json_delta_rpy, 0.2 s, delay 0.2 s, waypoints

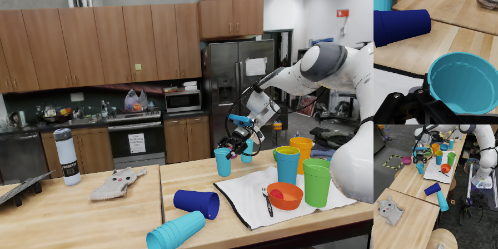R 626 83 117, -23 84 -48, 96 27 1, 73. Camera -207 435 493, 94 -23 -24, -26 -96 -9

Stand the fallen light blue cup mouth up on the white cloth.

{"arm": {"position": {"x": 0.4, "y": -0.4, "z": -2.2}, "rotation": {"roll": 0.1, "pitch": 0.2, "yaw": -0.4}, "grip": 0.38}}
